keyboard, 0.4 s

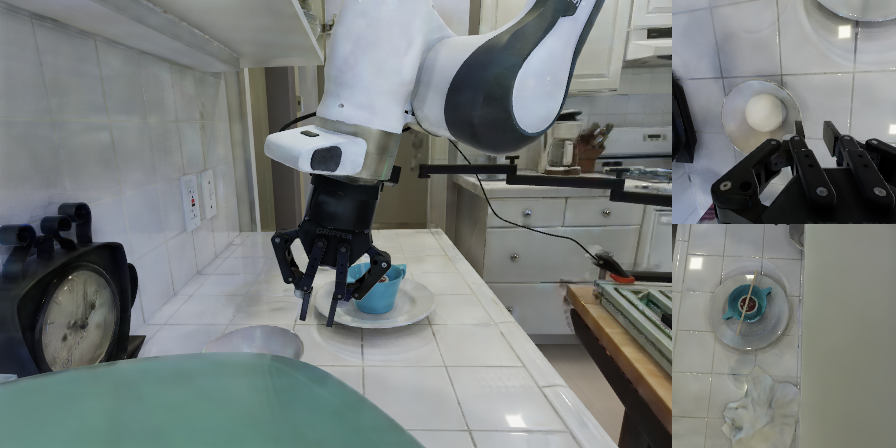R -27 213 411, -23 97 5, 97 23 -10, 28. Camera 322, -1 25 97, 100 3 0

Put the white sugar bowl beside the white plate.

> a6 s10 j1 x1
